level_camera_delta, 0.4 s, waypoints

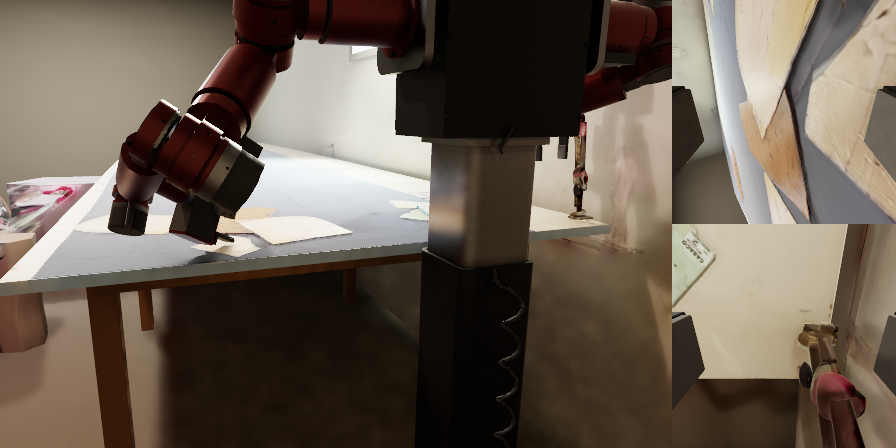R 592 104 1376, 4 100 -1, 93 -3 36, 78. L -229 216 1053, 39 47 79, -21 88 -42, 78. Camera 273, 0 21 98, 100 0 0

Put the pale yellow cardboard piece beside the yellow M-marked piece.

R500500500500500500499 L500504498500500500499
